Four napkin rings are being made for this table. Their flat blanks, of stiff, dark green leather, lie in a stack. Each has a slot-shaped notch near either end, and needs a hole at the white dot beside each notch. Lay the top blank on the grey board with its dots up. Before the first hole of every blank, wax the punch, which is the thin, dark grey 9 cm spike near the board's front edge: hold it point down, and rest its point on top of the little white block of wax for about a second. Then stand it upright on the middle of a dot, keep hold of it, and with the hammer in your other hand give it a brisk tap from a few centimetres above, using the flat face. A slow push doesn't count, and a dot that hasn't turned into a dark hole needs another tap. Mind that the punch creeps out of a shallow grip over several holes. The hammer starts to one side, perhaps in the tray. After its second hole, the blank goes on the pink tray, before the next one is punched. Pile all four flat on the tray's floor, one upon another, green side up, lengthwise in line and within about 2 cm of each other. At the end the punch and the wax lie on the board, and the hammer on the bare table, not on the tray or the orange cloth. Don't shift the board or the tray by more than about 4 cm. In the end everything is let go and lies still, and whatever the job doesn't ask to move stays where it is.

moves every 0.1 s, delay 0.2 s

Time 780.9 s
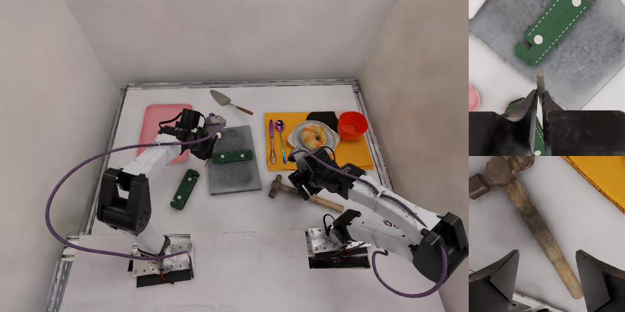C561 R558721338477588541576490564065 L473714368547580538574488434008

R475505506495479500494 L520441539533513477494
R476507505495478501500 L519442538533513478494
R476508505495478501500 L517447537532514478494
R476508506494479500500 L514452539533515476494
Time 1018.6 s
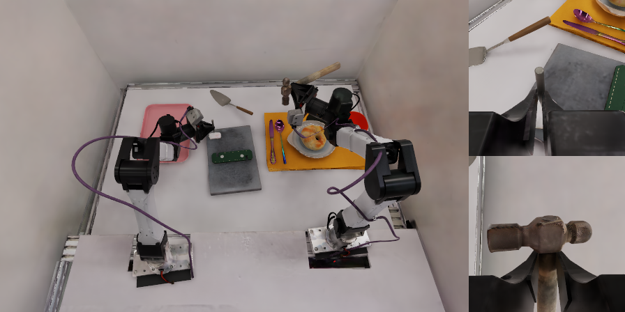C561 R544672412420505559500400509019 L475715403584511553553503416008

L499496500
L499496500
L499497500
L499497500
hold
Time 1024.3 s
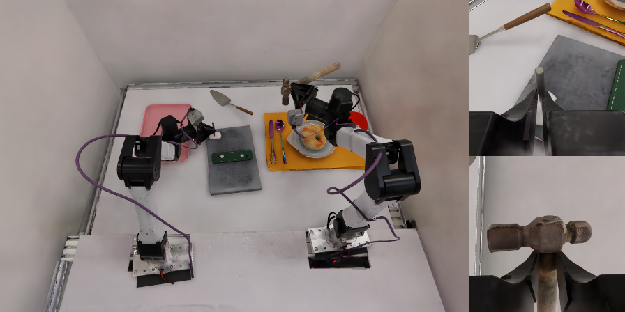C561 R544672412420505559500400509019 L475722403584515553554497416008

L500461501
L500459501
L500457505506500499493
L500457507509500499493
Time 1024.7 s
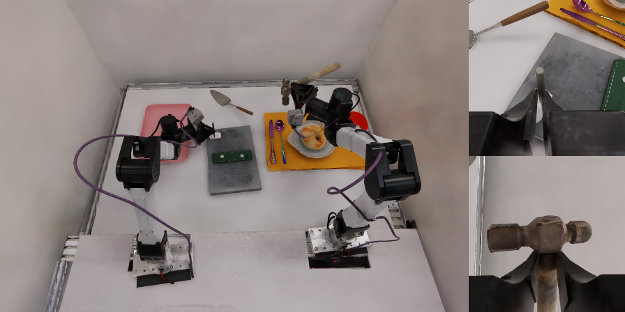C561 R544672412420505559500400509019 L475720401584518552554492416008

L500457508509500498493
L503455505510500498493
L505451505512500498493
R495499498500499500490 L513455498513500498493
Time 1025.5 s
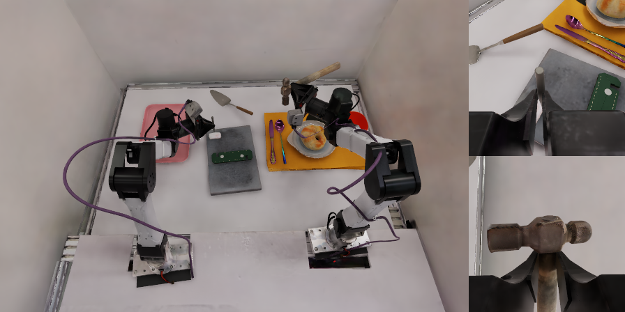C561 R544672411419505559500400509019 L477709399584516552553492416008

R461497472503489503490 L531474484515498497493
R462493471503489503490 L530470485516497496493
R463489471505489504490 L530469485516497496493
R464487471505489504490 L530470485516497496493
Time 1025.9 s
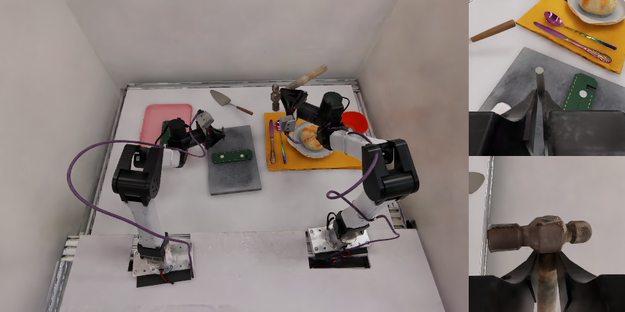C561 R533674406414505551500400509019 L487712389585516550551491415008

R465486471505489504490 L530471485516497495493
R465487470505489504490 L529472486515496495493
R465487470505489504490 L528472486515496494493
R464489470504489504490 L522472491515496494493
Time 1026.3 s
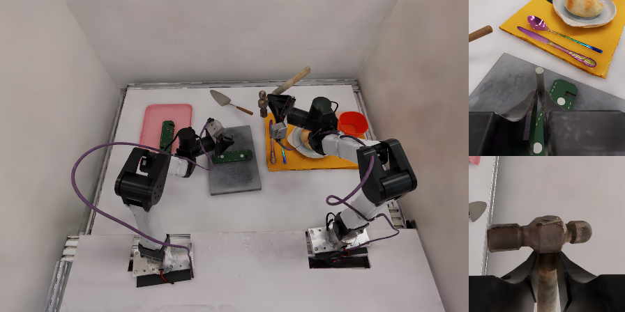C561 R521673398409502542501400507019 L496713382586515550551494414008

R464490471504489504490 L516473496515496494493
R466493473504490504490 L509475503514496494493
R470497476503491503490 L505478506513496494493
R479501484502494502490 L504480506511497495493
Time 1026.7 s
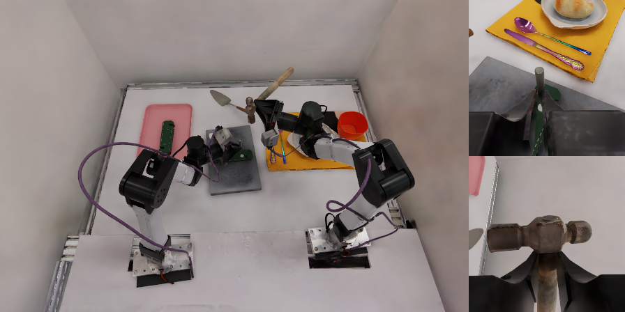C561 R510671390405498531504400504019 L502714377585513551551496414008

R486512490500496501490 L504487504510498496493
R491520494499497501490 L505493503508499496493
R494520496 L505494502508499496493
R496522496 L505493502508499496493
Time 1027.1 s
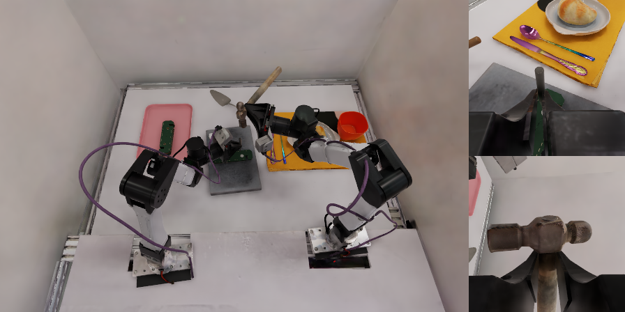C561 R503669384403494523506400500019 L502712378585510553553499415008

R497519497 L504489502508499496493
R498516497 L505487502509499496493
R498517497 L505489502508499496493
R499517497 L504490502508499496493
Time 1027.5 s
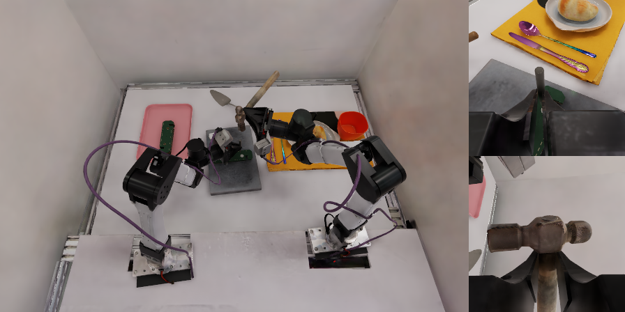C561 R502673384403494523506400501019 L502715378585510553553498415008

R499516497 L504491501507499496493
R499516497 L504490501508499496493
R499515497 L504488502508499496493
R499513497 L505487502508499497493
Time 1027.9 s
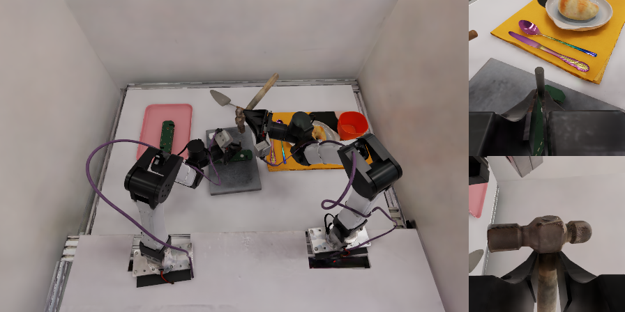C561 R502676384403494523506400500019 L502716378585510553553498415008

R499511497 L504486502508499497493
R499509497 L504486502508499497493
R499509497 L504486502508499497493
R499509497 L504486502507499497493
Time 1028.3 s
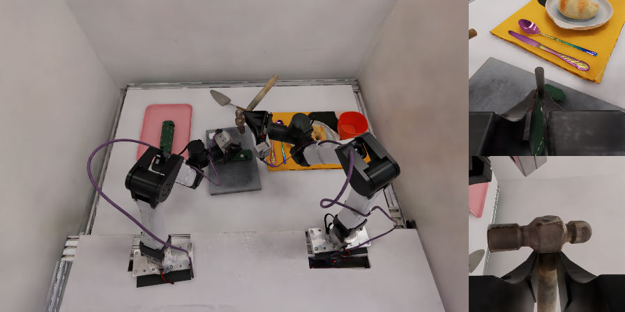C561 R502677384403493522507400500019 L502716378584510553553498415008

R499507498 L504488502506499497493
R499503499 L502490502505499497493
L501494502503500498493
L500497501
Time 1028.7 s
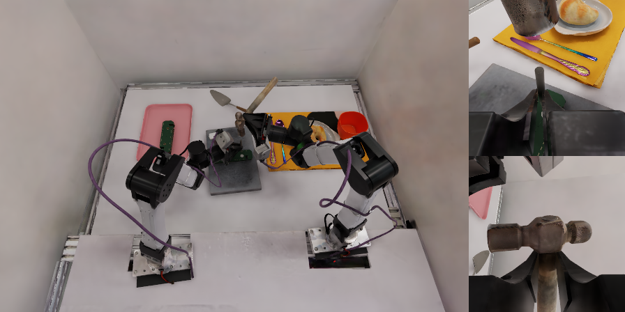C561 R501680383403494522506400502019 L504714378584505554554502416008

hold
hold
hold
hold
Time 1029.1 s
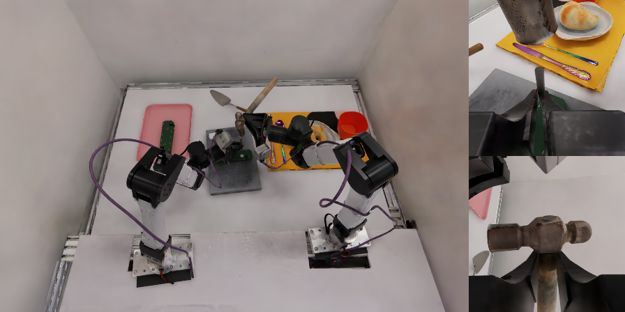C561 R501680383403494522506400502019 L504713379584504554554503416008

R499496501 L499498500
R499493501 L498495501
R492490504 L491493503
R487488506 L486492506
R485486508 L485491506501500501493
R486489511 L484491507
R489495513 L487491505
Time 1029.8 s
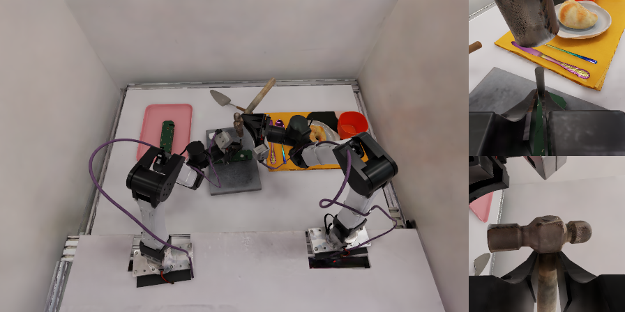C561 R499679382402494520506400502019 L502714379584504553553502415008

R491501513499503499490 L488491505
R491502512499503499490 L490492504
R491498511 L489493505
R493497511502503500490 L491495504
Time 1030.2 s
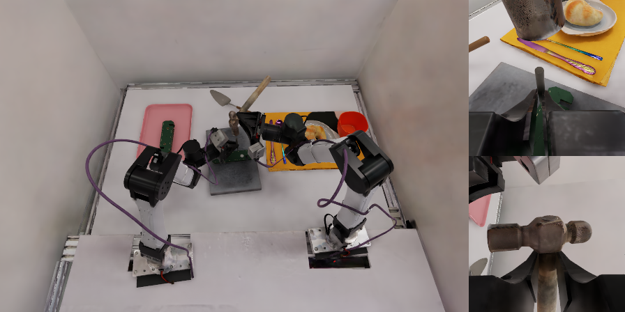C561 R496679383402495520506400503019 L499714380584505554554501416008

R495498510502503500490 L493497503
R497497509502502500490 L495497502
R498493508503502500490 L497496502
R499489507504502501490 L497497502
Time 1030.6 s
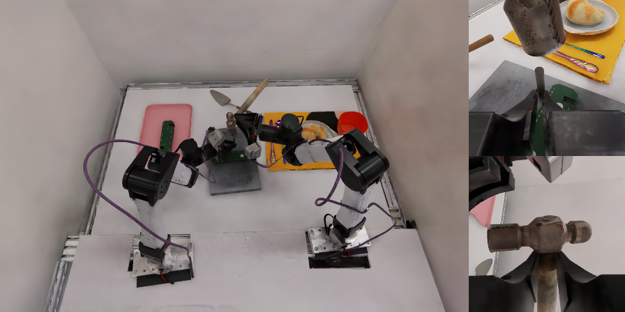C561 R494682384402496520505400505019 L497714381584505554554501416008

R499488507504502501490 L497497502
R499488507504502501490 L497497502
R499488507504502501490 L497497503
R499489506503502501490 L497497502
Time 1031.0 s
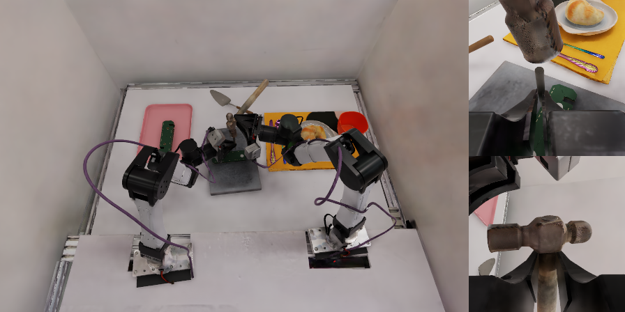C561 R494683385402497521505400505019 L497714381584504553553501416008

R500493504 L499498502
R500498502 L500498501
L501498501
L501498501
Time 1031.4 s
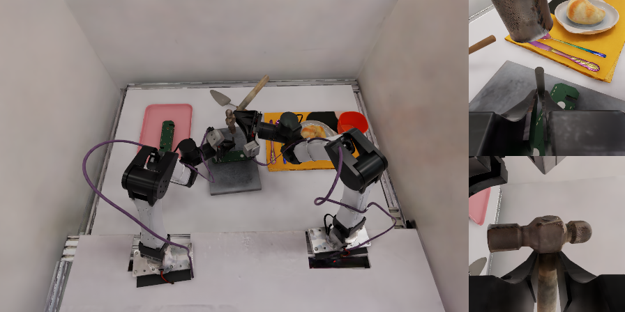C561 R493680386403494522506400502019 L496714381584504553553502415008

L501498501
L500498501
R500498499 L500498501
R500497499 L500498501
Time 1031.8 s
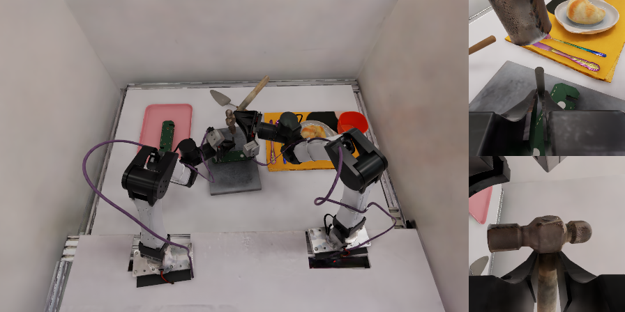C561 R494681386403495523505400502019 L496714381584504553553503415008

R500498499 L500498501
R500498500 L501498501
R500498500 L500498501
R500498499
R500498499
R500498499
R505499498 L505500498
R509500496 L509501496
R517502492 L516503493499500500493
R522504488501499501490 L520504491
R522504488 L520505491
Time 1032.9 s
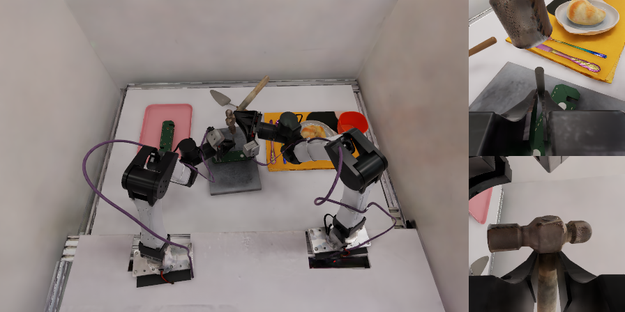C561 R494681386403495523505400502019 L496713381584504554553503416008

R521504489 L515507493497499500493
R518502490503499502490 L510510495496498500493
R515501489503498502490 L507511497496497500493
R512503491502498502490 L506513496496498501493
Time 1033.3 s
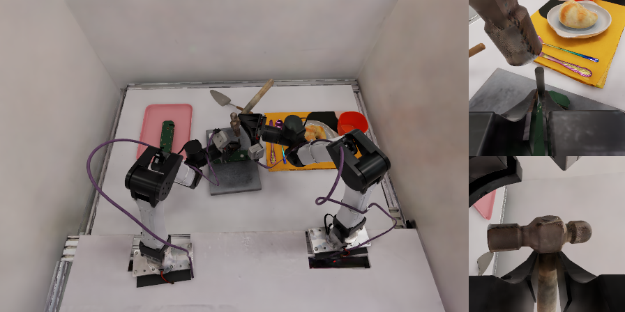C561 R498683385403496523505400503019 L502713379585504552552504415008

R509504492502499502490 L504515496495499501493
R508508493 L503516496495499501493
R507513494 L503516496495499501493
R506519495 L503517496495499501493
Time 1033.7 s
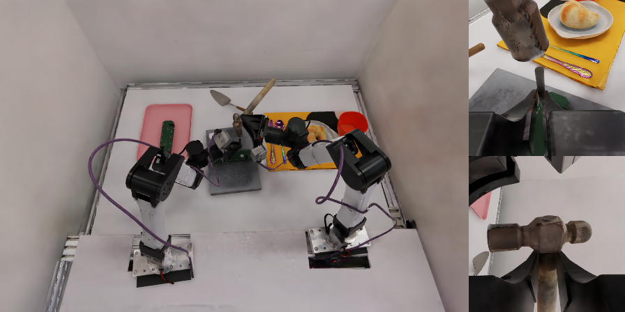C561 R500682384403493522507400499019 L503713379585504553553504415008

R506523496498499499490 L503517496495499501493
R506525496497499499490 L503515496495499501493
R506526496496499498490 L503513496496499501493
R506522496496500498490 L503511496496499500493
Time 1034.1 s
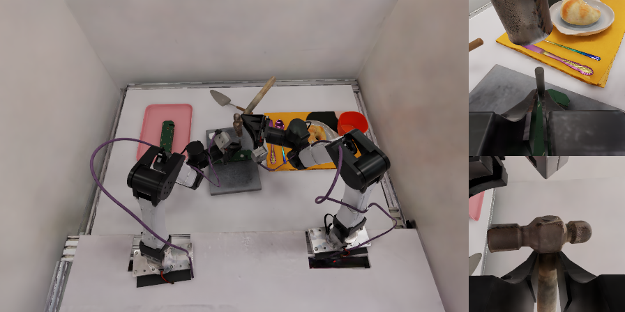C561 R500681383403490521509401496019 L502715379584505553553503415008

R506519497496500498490 L503511496496499500493
R506518497496500498490 L503511496496500500493
R506519497496500498490 L503511495496500500493
R505518498496500498490 L503509496496500500493
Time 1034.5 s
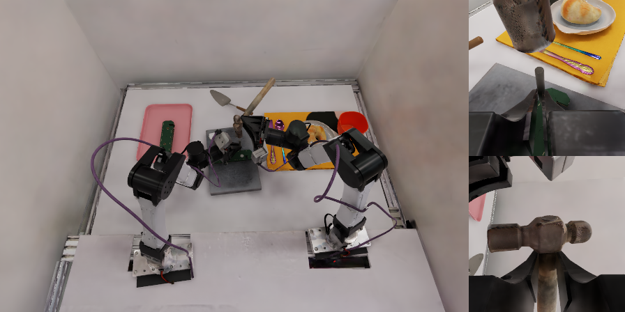C561 R500683383403490521509401496019 L502716379584506554554502416008

R504513500497500499490 L502506496
R502506500 L501503497
L499502498
R500497499 L499502499
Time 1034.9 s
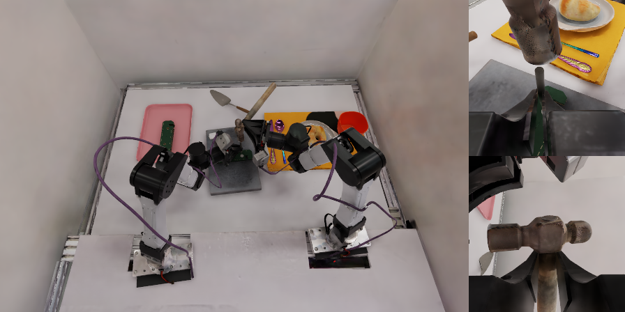C561 R501688382403493522507400500019 L503718378584507553553500415008

R500498499 L499502498
L499502499
L499502499
hold
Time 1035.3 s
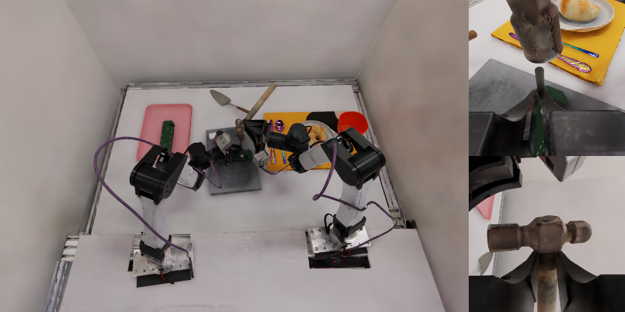C561 R501687382403492521508400499019 L503718378584507553554499416008

hold
R500500501 L500503499
R499500503 L501506499499500501493
R499500503 L501508499
R499500503 L501508499499500501493
R499500503 L501507499499500501493
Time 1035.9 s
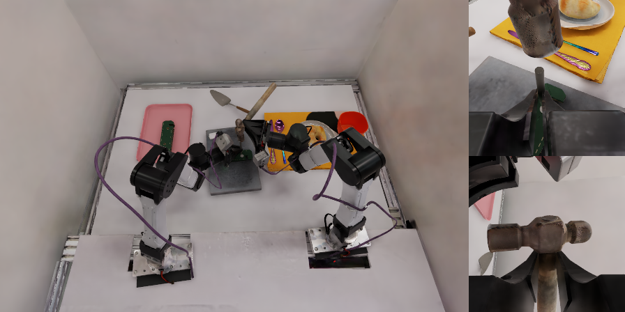C561 R501687382403492521508400499019 L503719378584508553554499416008

R499500503 L501506499
R499500503 L501503500
R499499503 L501502500
R499494502 L501502499
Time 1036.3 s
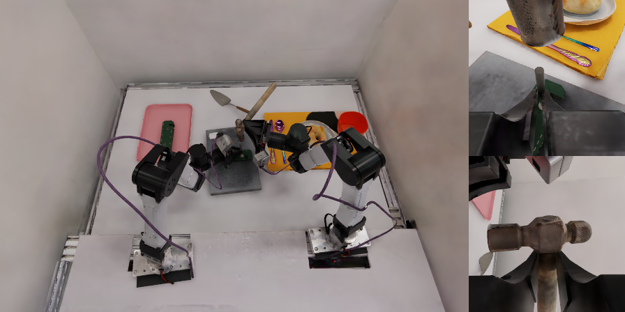C561 R501687382403492521508400499019 L503721378584509553554498416008

R499489502499500499490 L501502499
R499503501501500500490
R500517500503500501490
R500528500503500502490
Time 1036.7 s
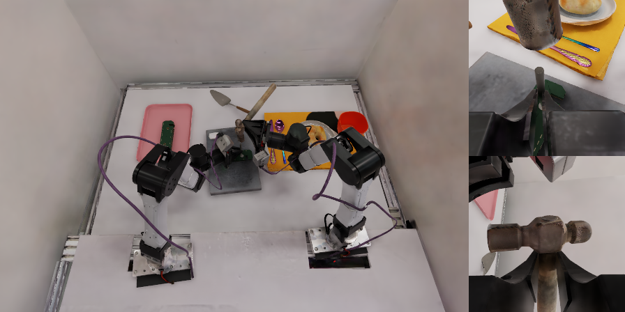C561 R501689383402494521507400501019 L503721378584509553554498416008

R500541500
R501536499499500499490
R501527498499500499490
R501513498497500498490 L500497500
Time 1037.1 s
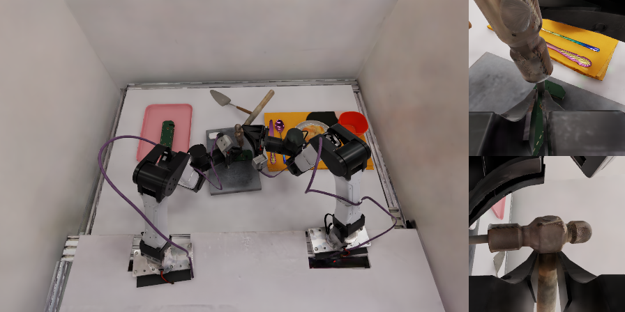C561 R501697383403492521508400500019 L503721378584509554554498416008

R501497498497501498490 L500494500
R502483497498501498490 L500490500
R502482497498501498490 L500490500
R502468497498501498490 L500490500
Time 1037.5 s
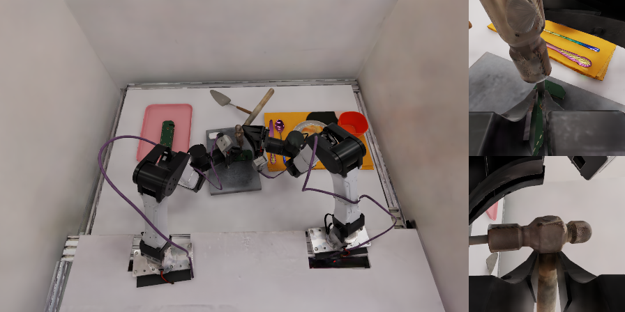C561 R501697383403490520510401497019 L503721378584509554554498416008

R501457497498501498490 L500490500
R501454498497501498490 L500490500
R501443499 L500475500
R500437500 L500460500
